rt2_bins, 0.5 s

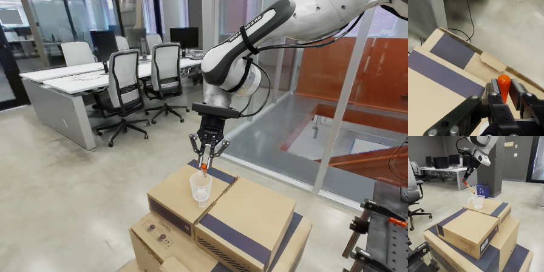R 633 116 224, -17 56 -81, 88 45 13, 16. Camera 291 544 613, 55 -69 -47, -79 -62 -2

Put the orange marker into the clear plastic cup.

0 156 116 105 144 150 105 254
